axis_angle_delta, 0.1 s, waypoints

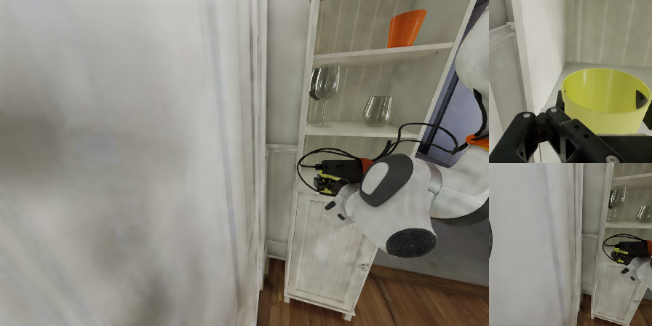R 543 237 99, 98 -13 -15, -13 -99 2, 72. Camera 21 557 382, 92 -2 -38, -3 -100 -3

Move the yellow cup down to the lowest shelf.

position: 6.4 0.9 -3.1; rotation: 0.71 -0.70 -0.11 1.4; gripper: 3.2
